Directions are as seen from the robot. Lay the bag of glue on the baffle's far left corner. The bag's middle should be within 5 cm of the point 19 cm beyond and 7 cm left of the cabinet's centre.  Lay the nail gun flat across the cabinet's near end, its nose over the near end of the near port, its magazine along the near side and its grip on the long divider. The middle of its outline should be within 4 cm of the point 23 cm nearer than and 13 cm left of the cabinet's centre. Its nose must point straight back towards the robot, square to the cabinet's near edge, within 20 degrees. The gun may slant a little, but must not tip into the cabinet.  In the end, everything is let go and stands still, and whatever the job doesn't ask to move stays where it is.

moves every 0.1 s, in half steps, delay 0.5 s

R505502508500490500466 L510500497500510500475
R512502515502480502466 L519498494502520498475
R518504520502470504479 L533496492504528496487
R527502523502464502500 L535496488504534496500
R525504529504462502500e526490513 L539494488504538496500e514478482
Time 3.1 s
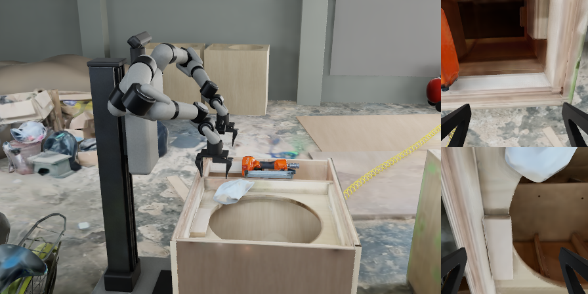C520 R492675647498600500599502487089e436587598 L501674732498600497401499513089e457588796

R527504529504462504500e528490515 L537496488504538496500e516478482
R531498527504462502500 L545490487503538494500
R531498529504460502500 L542492483504540496500
R529502527502460502500 L541496488504538496500
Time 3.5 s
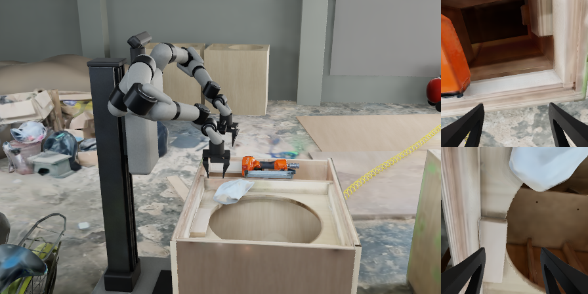C520 R494676649497600501600503504053e437587598 L505674731500600498404500528063e458587795

R529504529502460502500 L543496487504538496500
R528504531504460502500 L541496488504538496500
R528504531504462502500 L543498487504538496500
R525506529502462504500 L541500486504538496500
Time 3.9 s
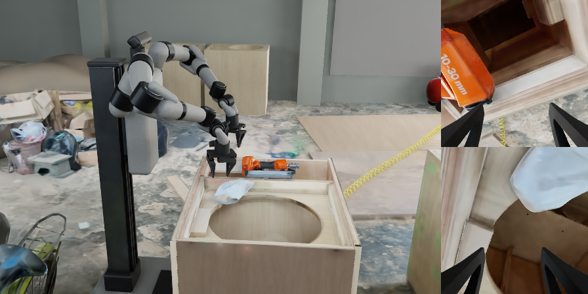C520 R498678655493600503595505532054e441587600 L513674728501600500415501553063e461585792

R524506532502460504500 L541502486504538496500
R524508532504460504500 L539504486504538496500
R526506531504462504500 L537508486504538496500
R525508529504462504500 L537508486502538498500
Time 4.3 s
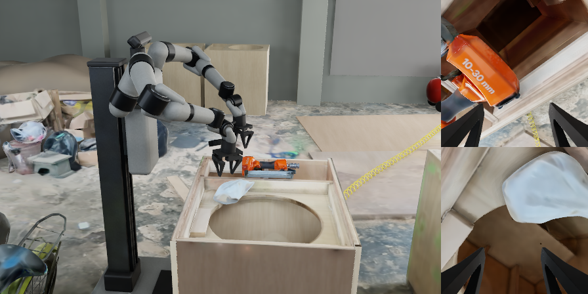C520 R504678660492600503582505558054e447589603 L521673726504600500433503574063e465586790

R524508534504460504500 L538508484502538498500
R526508533504460504500 L540508482502538496500
R526506533504460502500 L538510478500540496500
R524506534504462502500 L538510478500540496500
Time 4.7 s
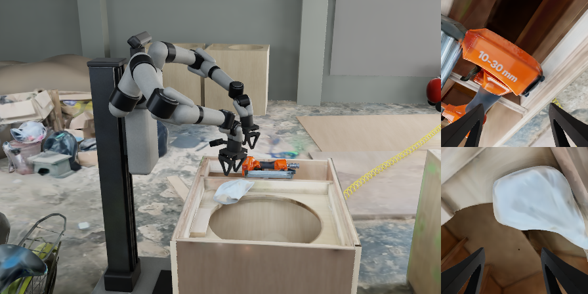C520 R509679665489599502562505579054e453593606 L530673723508600501456503590063e470589786

R522506532502464504500 L534510480502534496500
R517506524502476502500 L520508482500522498500
R515504525502480502500 L514506484498518500500
R512504521502478502500e526498533 L515504490500516500500
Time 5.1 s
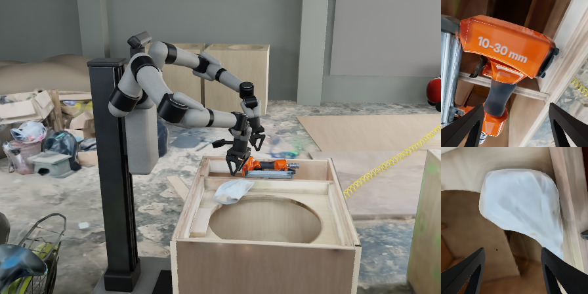C520 R515680670486599501533503594054e462599612 L539674721511599501486501599063e476593780

R514504519502480502500e526496533 L513504493500514498500
R512498521502482500500 L509504487498512498500
R518492518504488498500 L503504492498506500500
R514496515502488500500 L500504496
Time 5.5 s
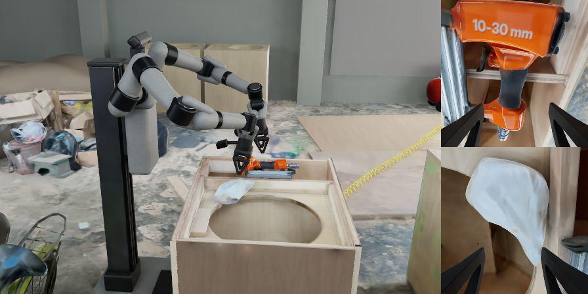C520 R518681674484599500515503599054e467602618 L544675719513599500503500600063e481596775

R511500513502488500500
R512500515502488500500
R510498515502490500500e515494525
R507498509e510490517
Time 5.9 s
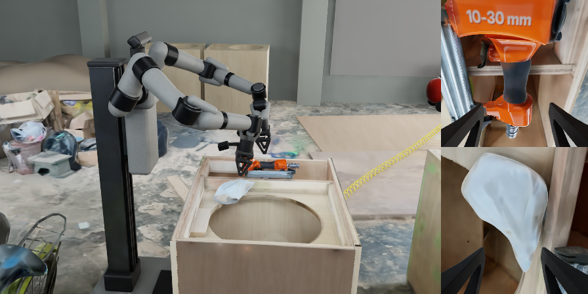C520 R519683676482598498502502600054e471603623 L547676718514599499511499599063e482597772

R505496508
R507494505
R504496504
R505496506
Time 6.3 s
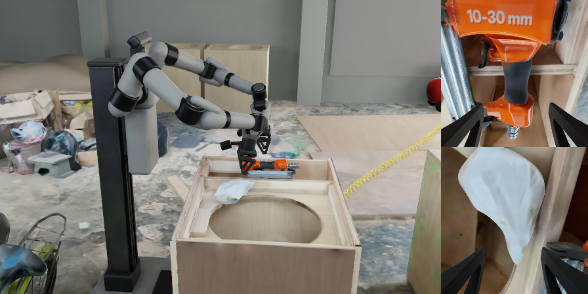C520 R521683678482598498494501600054e473604626 L547676717514599499512500599063e483597772

R504496504
R504496504
R502498504
hold
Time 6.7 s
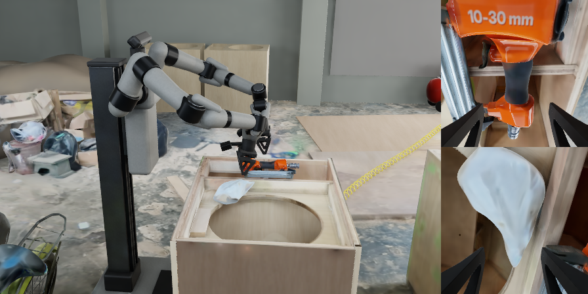C520 R521683678482598497492501600054e474603628 L547676717513599498512500599063e483597772

hold
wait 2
R500518496506502501500
R499536494510506501500
R491552493510506503500
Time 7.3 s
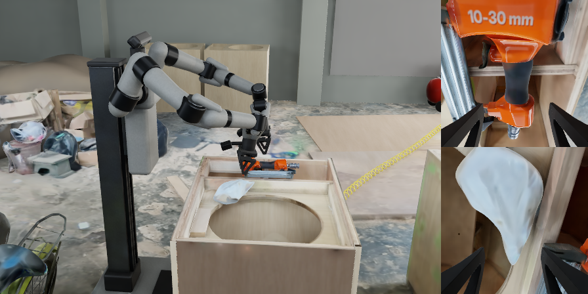C520 R521683679482598498492501600054e474604628 L547676717513599498512500599063e483597772

R483560494508504503500
R487548493506504503500
R491534495
R492526499
R492524501
R490520505
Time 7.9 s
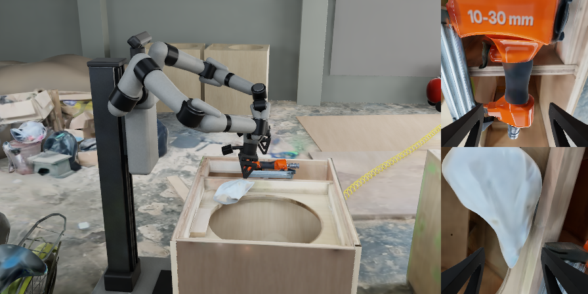C520 R522689679484599504494495600054e473607627 L547676717513599498512500599063e483597772

R492516503
R494514501
R494516501
R492518501
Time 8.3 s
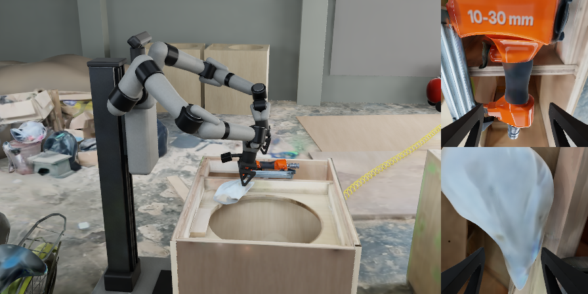C520 R521695678483598506496493600054e472612627 L547676717513599498512500599063e483597772

R490518499
R492514497
R494510497
R496506496
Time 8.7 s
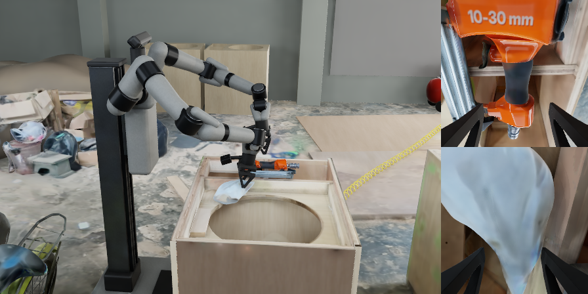C520 R521697678483598507496493600054e472614627 L547676717513599498512500599063e483597772

R496506496
R496506496
R496506496
R498504498
